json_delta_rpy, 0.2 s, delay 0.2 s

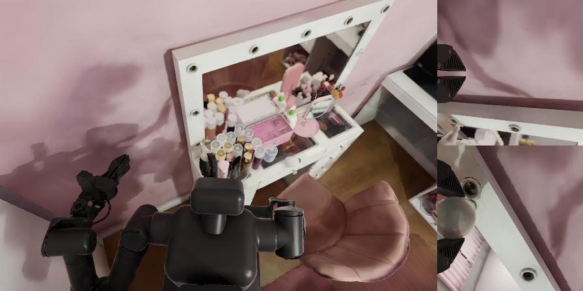R 421 58 151, 91 24 33, -14 -57 81, 60. L 267 356 378, 94 -22 -27, -23 -97 -1, 7. Camera -169 -7 1225, 52 0 -85, 4 -100 2

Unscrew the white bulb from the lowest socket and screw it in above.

{"right": {"position": {"x": -1.0, "y": -0.3, "z": 30.4}, "rotation": {"roll": -11.2, "pitch": -6.1, "yaw": 0.3}, "grip": 0.46}}
